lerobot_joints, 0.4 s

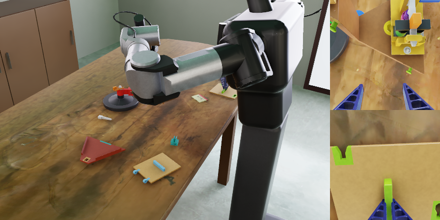R joints -4 -91 25 -134 -69 64 53, 203 -320 20, 1 0 -100, -100 8 -1, 8. L joints -65 67 -47 -113 89 68 109, 389 82 169, 16 -49 -85, -98 -21 -7, 46. Camera -241 1130 788, 40 -76 -51, -88 -47 0
{"right_j1.pos": -4.0, "right_j2.pos": -91.2, "right_j3.pos": 24.8, "right_j4.pos": -133.8, "right_j5.pos": -69.5, "right_j6.pos": 64.0, "right_j7.pos": 53.0, "right_grip.pos": 7, "left_j1.pos": -64.7, "left_j2.pos": 66.6, "left_j3.pos": -46.5, "left_j4.pos": -113.2, "left_j5.pos": 89.4, "left_j6.pos": 67.7, "left_j7.pos": 108.7, "left_grip.pos": 44}

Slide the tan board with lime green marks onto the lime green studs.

{"right_j1.pos": -3.8, "right_j2.pos": -91.4, "right_j3.pos": 24.7, "right_j4.pos": -133.5, "right_j5.pos": -70.2, "right_j6.pos": 63.7, "right_j7.pos": 52.3, "right_grip.pos": 0, "left_j1.pos": -64.7, "left_j2.pos": 66.6, "left_j3.pos": -46.5, "left_j4.pos": -113.2, "left_j5.pos": 89.4, "left_j6.pos": 67.7, "left_j7.pos": 108.7, "left_grip.pos": 44}
